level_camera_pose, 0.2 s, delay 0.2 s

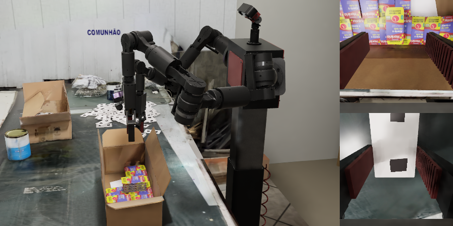R -160 821 1924, -3 100 -9, 26 9 96, 49. L -149 595 1379, 0 100 0, -18 0 98, 66. Camera 862, 0 34 94, 100 0 0
R460705731497600491526509596049 L463649595500600500482500598066

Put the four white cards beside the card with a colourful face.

R476705756498600497523503597039 L463649595500600500482500598068
